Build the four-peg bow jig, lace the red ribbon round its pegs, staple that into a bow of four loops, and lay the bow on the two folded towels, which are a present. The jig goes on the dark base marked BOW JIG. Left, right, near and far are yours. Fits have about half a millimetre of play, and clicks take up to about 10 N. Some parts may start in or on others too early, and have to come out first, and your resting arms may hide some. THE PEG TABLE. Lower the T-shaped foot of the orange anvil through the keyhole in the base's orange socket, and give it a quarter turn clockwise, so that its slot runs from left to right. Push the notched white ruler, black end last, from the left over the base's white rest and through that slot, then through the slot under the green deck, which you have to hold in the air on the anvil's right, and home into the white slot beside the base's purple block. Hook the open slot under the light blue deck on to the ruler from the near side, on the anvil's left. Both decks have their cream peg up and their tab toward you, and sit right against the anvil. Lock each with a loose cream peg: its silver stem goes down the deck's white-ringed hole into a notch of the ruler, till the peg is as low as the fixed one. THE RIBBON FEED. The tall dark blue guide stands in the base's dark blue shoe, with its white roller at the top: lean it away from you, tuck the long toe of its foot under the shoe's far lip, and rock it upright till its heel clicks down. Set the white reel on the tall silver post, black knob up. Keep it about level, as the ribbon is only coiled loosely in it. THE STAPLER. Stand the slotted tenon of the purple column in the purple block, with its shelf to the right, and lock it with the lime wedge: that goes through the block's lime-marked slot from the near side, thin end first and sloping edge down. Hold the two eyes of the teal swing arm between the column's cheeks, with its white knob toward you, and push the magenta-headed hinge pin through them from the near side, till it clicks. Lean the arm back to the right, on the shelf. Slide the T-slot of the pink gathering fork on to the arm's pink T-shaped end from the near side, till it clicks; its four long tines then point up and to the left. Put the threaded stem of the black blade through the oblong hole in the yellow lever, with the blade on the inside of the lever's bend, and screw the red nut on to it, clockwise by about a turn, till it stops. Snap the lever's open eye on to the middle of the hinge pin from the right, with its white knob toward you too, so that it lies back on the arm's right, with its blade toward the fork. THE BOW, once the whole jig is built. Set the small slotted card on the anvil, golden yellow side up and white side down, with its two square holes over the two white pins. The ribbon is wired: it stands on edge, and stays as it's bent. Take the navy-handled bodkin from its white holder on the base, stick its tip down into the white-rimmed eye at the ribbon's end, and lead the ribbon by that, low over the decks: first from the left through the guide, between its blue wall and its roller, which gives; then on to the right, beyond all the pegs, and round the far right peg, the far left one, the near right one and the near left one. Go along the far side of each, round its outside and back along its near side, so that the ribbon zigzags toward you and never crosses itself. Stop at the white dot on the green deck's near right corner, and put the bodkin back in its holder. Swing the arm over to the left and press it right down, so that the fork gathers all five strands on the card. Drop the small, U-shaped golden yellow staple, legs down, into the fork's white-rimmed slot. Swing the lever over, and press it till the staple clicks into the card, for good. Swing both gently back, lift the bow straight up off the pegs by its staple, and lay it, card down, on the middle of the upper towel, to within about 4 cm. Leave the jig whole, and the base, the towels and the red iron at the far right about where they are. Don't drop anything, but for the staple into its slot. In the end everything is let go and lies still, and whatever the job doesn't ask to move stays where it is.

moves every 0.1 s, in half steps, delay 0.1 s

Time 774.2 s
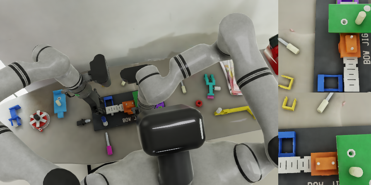C561 R506703341496598517597500523020e556603345 L468696346525597506522500403032e415602301

hold
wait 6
R499500498500500500514
R499500498500500500510
R502500499500500500508
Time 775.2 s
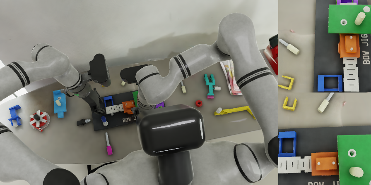C561 R506703341495598517597501523025e556603345 L469696346525597506522500402032e415602301

R509502500
R509502500
R507502501
R506490498
R505476496
